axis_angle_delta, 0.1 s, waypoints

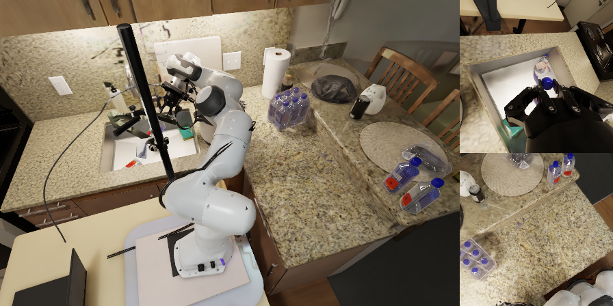R -83 689 33, -62 -28 -73, -76 46 47, 32. Camera -39 -301 827, 20 62 -76, 95 -31 0

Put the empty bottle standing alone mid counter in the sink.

position: 0.2 -0.1 0.4; rotation: 0.96 -0.27 0.02 0.3; gripper: 0.0
